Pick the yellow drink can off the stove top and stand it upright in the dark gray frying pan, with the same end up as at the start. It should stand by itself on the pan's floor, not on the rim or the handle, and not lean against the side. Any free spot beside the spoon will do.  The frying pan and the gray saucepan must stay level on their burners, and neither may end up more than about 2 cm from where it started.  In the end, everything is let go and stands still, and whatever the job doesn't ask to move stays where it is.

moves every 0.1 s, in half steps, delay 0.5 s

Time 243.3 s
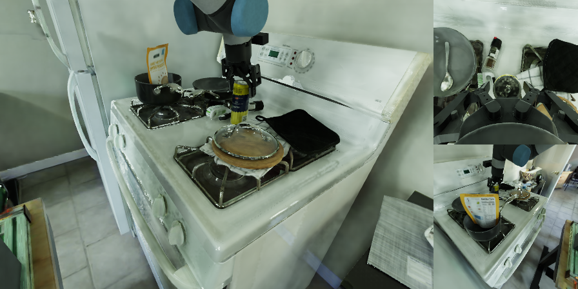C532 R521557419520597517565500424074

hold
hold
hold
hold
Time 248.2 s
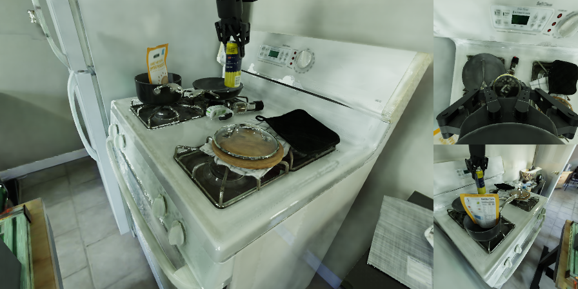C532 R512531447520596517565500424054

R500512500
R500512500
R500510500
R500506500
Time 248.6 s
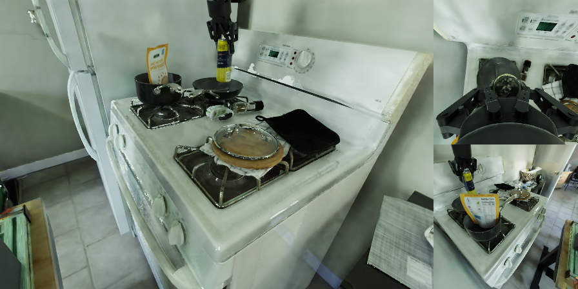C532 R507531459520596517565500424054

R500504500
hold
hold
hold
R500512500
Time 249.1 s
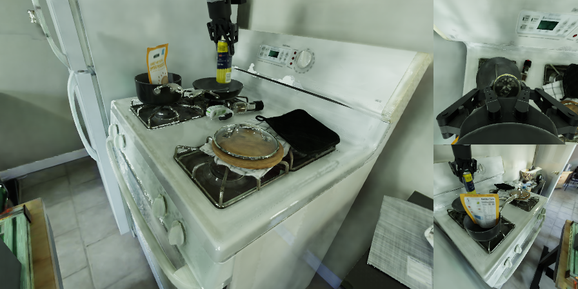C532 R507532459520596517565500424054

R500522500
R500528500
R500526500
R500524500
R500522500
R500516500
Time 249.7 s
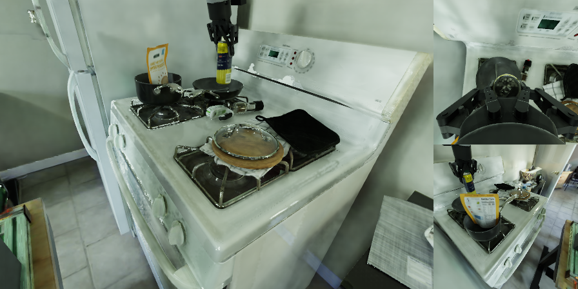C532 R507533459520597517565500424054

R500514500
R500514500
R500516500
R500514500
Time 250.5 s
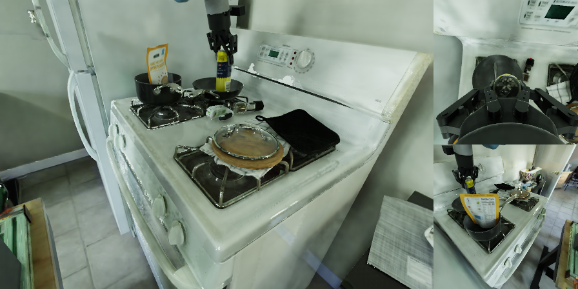C532 R507540459520597517565500424054

R500510500
R500508500
R500506500
R500506500
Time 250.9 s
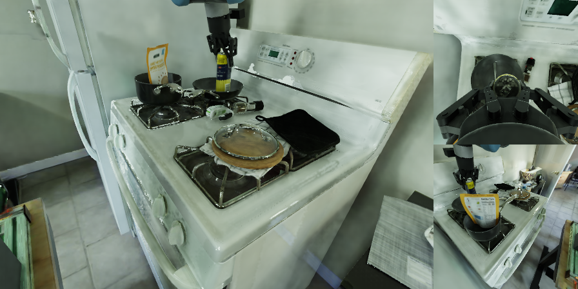C532 R507542459520597517565500424054

R500508500
R500508500
R500508500
R500506500
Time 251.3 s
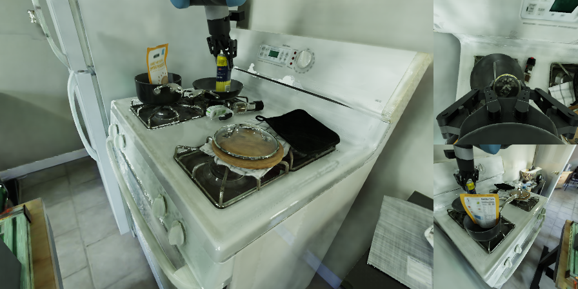C532 R507544459520597517565500424054

R500506500
R500506500
R500508500
R500506500
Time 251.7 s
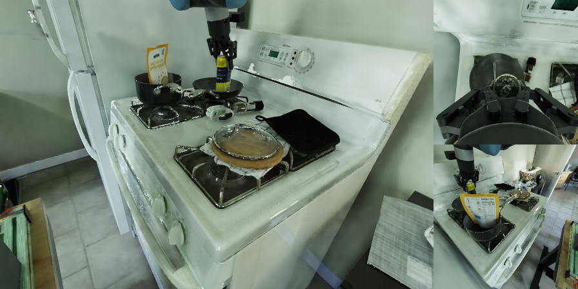C532 R507545459520597517565500424054

R500504500
hold
hold
hold
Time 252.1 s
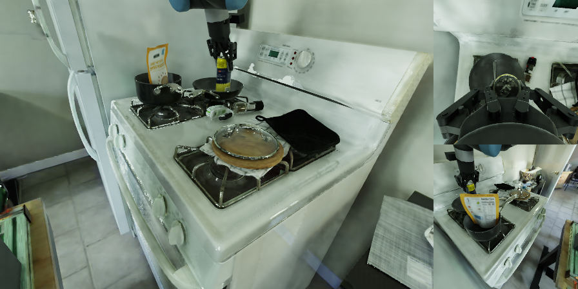C532 R507546459520597517565500424054

hold
R498502501500500500531
R498502501500500500531
R499500498501500502531
R499500498501500502522
R498488499500500500510
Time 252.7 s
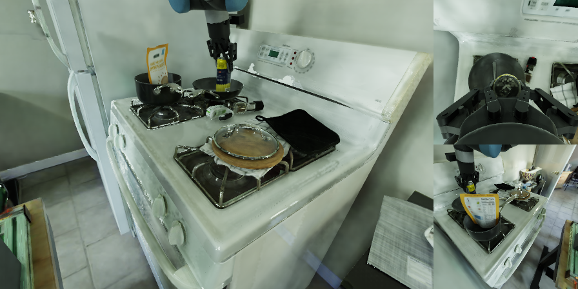C532 R507546459520597517565500424054

R497474497
R495464495
R495458497
R497456497
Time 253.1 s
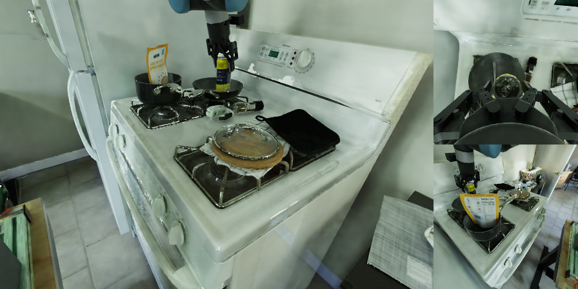C532 R507546459520597517565500424080

R498454499
R498462499
R498460499
R497458497
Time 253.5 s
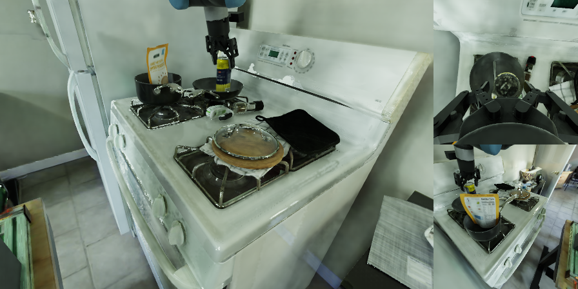C532 R506544458520597516565500424085

R497452497
R497452497
R495452497
R495452497
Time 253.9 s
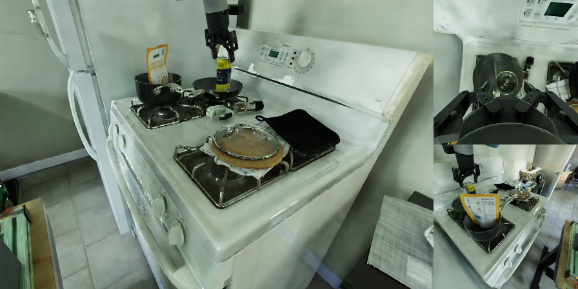C532 R505539458519597516565500424085

R498460499
R500472500
R501482502
R501484502
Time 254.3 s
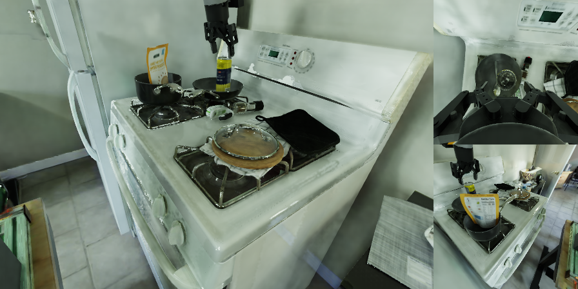C532 R504533457519597516565500424085

R500484500
R500486500
R500486500
R500492500
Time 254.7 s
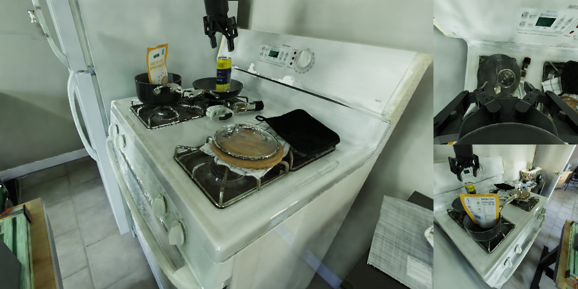C532 R504530456519597516565500424085

R500494500
hold
hold
hold
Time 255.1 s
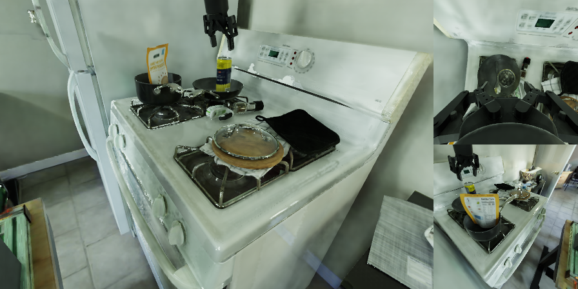C532 R504529456520597517565500424085

hold
hold
hold
hold
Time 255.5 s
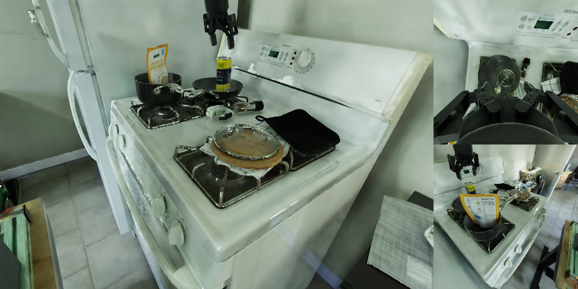C532 R504528457520597517565500424085

hold
hold
hold
hold
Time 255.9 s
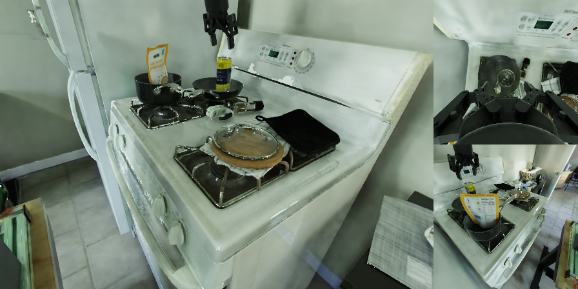C532 R504528457520597517565500424085

hold
hold
hold
hold
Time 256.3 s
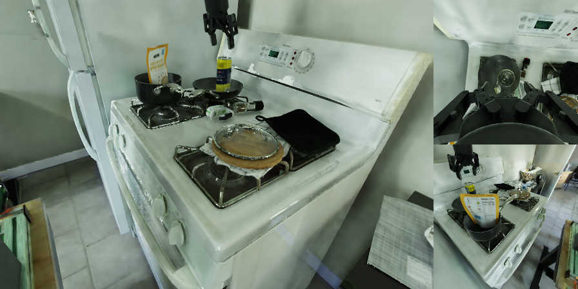C532 R504528457520597517565500424085

done
